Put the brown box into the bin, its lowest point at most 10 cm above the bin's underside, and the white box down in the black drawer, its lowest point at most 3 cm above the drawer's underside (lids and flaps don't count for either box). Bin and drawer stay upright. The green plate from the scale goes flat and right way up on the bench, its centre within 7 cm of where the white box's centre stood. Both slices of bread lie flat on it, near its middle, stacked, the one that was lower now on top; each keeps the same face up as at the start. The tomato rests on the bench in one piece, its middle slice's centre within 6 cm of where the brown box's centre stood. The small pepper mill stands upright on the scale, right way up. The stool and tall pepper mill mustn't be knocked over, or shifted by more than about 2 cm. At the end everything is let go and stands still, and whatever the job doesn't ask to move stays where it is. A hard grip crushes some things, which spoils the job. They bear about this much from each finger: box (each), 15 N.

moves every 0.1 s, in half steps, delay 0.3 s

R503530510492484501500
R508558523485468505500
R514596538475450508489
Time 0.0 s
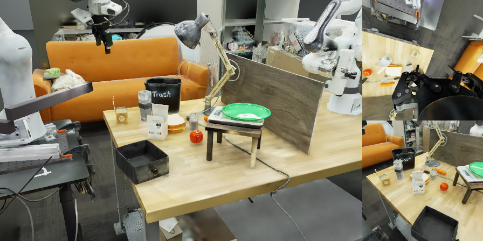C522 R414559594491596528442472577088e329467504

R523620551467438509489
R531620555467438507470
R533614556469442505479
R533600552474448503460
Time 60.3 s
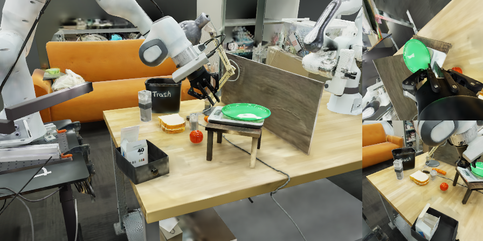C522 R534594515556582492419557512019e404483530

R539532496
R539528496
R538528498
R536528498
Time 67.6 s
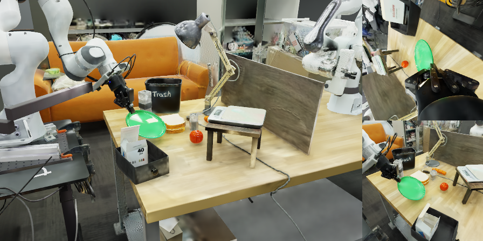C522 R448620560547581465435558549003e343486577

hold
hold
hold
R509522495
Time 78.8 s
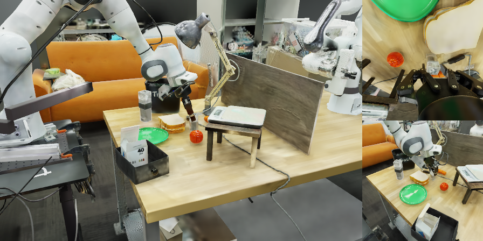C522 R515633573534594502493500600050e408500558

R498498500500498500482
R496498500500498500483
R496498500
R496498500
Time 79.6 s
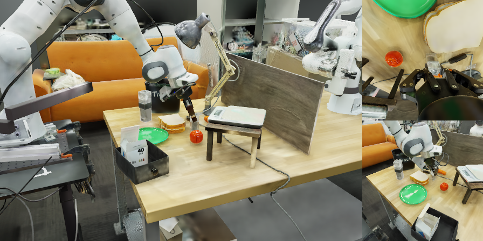C522 R517634573534594502493501600038e408501559

R496498500
R496498500
R496498500
R496498500
R496498500
R496498500
R496498500
R496498500
R496498500
R496498500
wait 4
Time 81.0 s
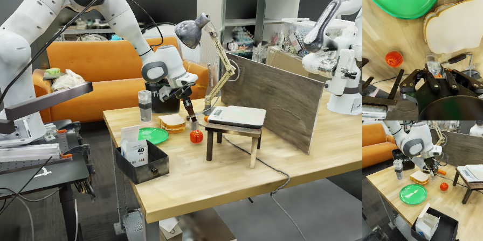C522 R516634573534594502492500600038e408501558

hold
R504466498
R504436496
R514400479
R520376462
R528364444
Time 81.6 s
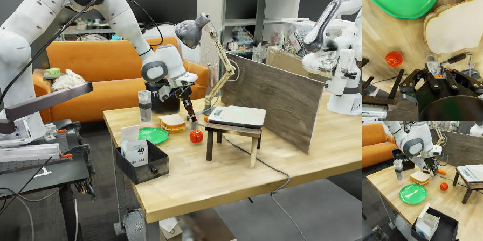C522 R516633573534594502492500600038e408501558

R531362435497500506490
R533366431495498506490
R537370431495498506490
R547378428496498504490
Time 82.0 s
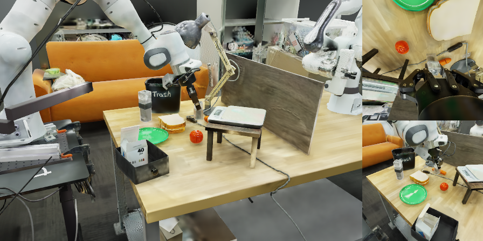C522 R521615568536593504493499600038e404493554

R556386421
R561414418496498504490
R563438418494498503490
R564458422494498503490
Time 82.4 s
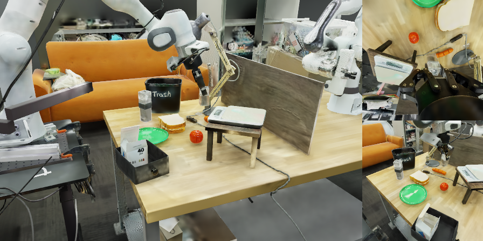C522 R527596558535594504494498600038e400485547

R550478447494498501490
R555492449494498501490
R564504446494498501490
R575508437494498501490
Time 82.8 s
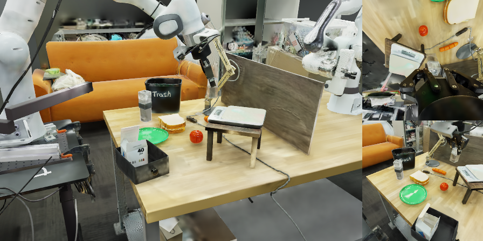C522 R534584545535594505493497600038e400483542

R565512452
R568512449
R569512449
R576510439
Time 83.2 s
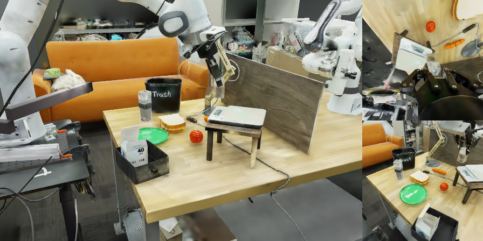C522 R539582536535594504493499600038e404486539

R565510454e555554475
R567512452e557560472
R565514454
R565514452
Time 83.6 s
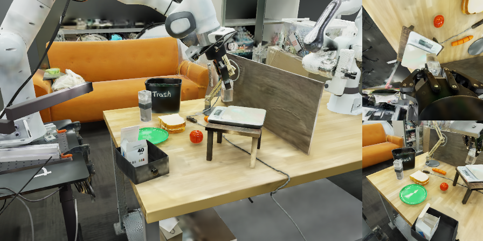C522 R545582528535594503493499600038e408489537

R561516456
R551526469
R542536482
R535540491
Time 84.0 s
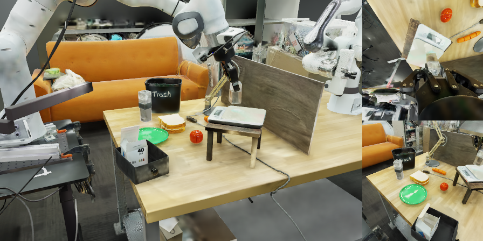C522 R552582518535593504493499600038e414495532

R530540497
R526532501
R522530502
R520530504
